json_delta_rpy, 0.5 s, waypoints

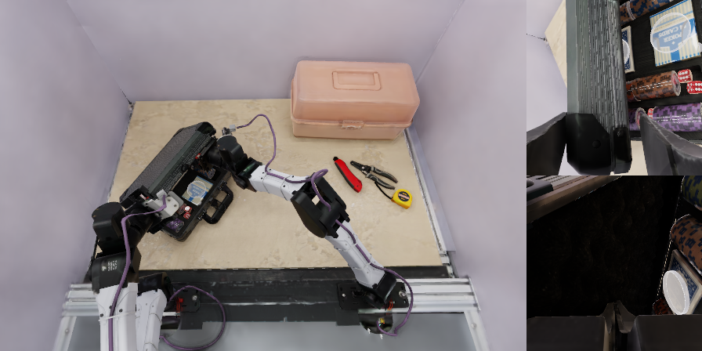R 412 262 152, 49 85 -19, -12 -15 -98, 0. L 234 321 198, 87 -17 -46, -45 -63 -63, 67. Camera -83 7 925, 47 0 -88, -1 -100 -1

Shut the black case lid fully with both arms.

{"right": {"position": {"x": -2.7, "y": -5.9, "z": 35.1}, "rotation": {"roll": 2.8, "pitch": -3.0, "yaw": -0.1}}, "left": {"position": {"x": 8.1, "y": 9.5, "z": 6.2}, "rotation": {"roll": 1.0, "pitch": -1.7, "yaw": 3.1}, "grip": 0.73}}
